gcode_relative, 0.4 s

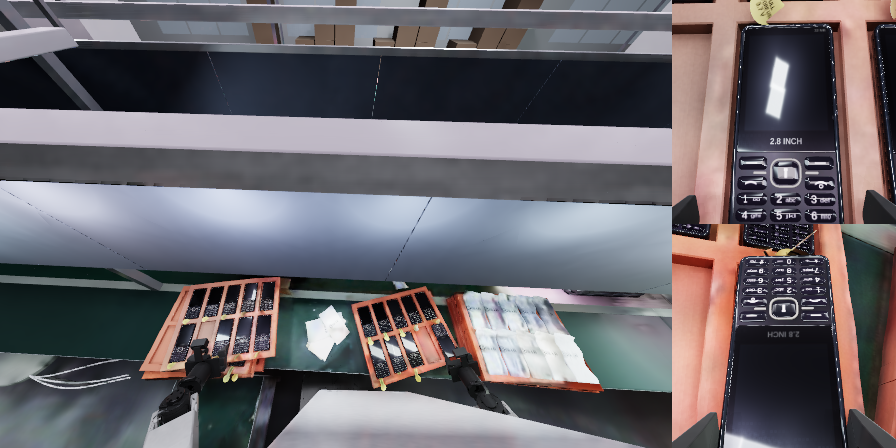R 245 -427 67, 77 0 -64, 22 -94 26, 55. L 226 500 156, 68 12 -72, 14 -99 -3, 69. Base. Camera 162 60 1005, 62 0 -78, 2 -100 1

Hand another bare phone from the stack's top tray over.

T1 G91 G1 X0.8 Y-2.0 Z-13.7 A0.3 B0.0 C1.4 S44.3
T2 G91 G1 X6.1 Y-2.3 Z-12.7 A0.1 B-0.3 C-0.4 S70.1
